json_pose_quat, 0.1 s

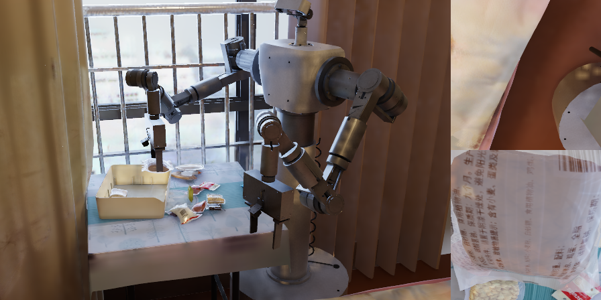R 521 -171 170, 0 1 -100, -28 -96 -1, 88. L 487 422 136, 2 -2 -100, 1 -100 2, 94. Camera 1296 1410 860, -53 -78 -34, -83 56 0
{"right": {"position": [0.521, -0.171, 0.170], "rotation": [0.004, -0.990, 0.140, 0.002], "gripper": 0.088}, "left": {"position": [0.487, 0.422, 0.136], "rotation": [0.008, 1.000, 0.004, 0.012], "gripper": 0.094}}

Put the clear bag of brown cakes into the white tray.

{"right": {"position": [0.564, -0.170, 0.142], "rotation": [-0.001, -0.973, 0.232, 0.003], "gripper": 0.086}, "left": {"position": [0.487, 0.422, 0.135]}}
